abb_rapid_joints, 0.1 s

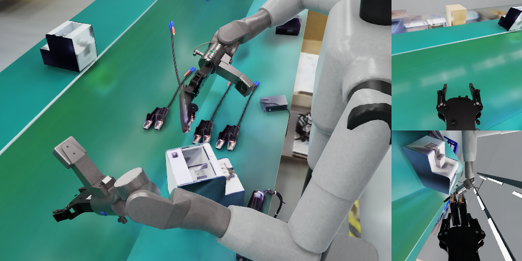R joints 68 56 -92 -101 -50 -27 -24, 397 14 226, 14 98 -12, -28 15 95, 50. L joints -14 20 -11 -96 8 52 -41, 575 338 114, 79 -22 -57, -27 -96 0, 70. Camera 136 787 797, 23 -73 -64, -96 -29 0
T_ROB_R: MoveAbsJ [68.0,56.1,-92.0,-101.0,-50.3,-26.6,-23.9], vmax, fine, tool0;
T_ROB_R: g_MoveTo 50.4;
T_ROB_L: MoveAbsJ [-13.8,20.1,-10.9,-96.0,7.7,52.3,-41.0], vmax, fine, tool0;
T_ROB_L: g_MoveTo 70.2;

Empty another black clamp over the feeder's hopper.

T_ROB_R: MoveAbsJ [67.9,59.9,-90.4,-101.8,-39.9,-31.2,-16.7], vmax, fine, tool0;
T_ROB_R: g_MoveTo 9.2;
